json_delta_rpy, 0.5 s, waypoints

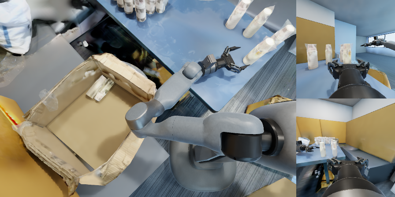R 305 -441 444, 89 39 -25, 41 -91 2, 103. L 408 -24 376, 30 -95 -2, -95 -30 0, 102. Camera -23 470 1091, 28 0 -96, -1 -100 0

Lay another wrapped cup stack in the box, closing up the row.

{"left": {"position": {"x": 17.4, "y": -60.2, "z": -12.0}, "rotation": {"roll": -0.2, "pitch": 0.2, "yaw": -0.2}, "grip": 0.76}}
